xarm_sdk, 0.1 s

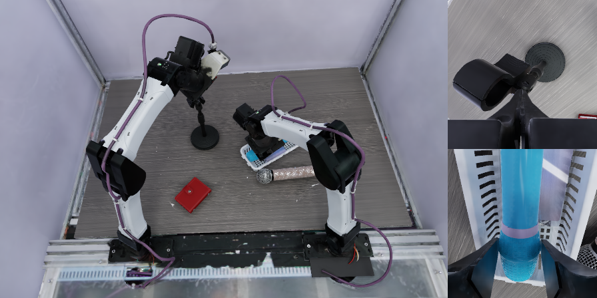R 325 -87 46, 29 -23 -93, -85 -51 -14, 45. L 413 104 262, 57 -26 -78, -68 -68 -27, 0. Camera -196 -2 953, 51 4 -86, -1 -100 -5
right.set_servo_cartesian([324.5, -86.8, 45.8, -171.5, -20.2, -61.7])
right.set_gripper_position(425)
left.set_servo_cartesian([413.5, 104.0, 262.2, -161.2, -34.5, -55.8])
left.set_gripper_position(0)

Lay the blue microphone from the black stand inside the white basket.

right.set_servo_cartesian([326.5, -83.2, 43.7, -170.9, -19.6, -62.2])
right.set_gripper_position(374)
left.set_servo_cartesian([413.5, 104.1, 262.3, -161.1, -34.5, -56.0])
left.set_gripper_position(3)
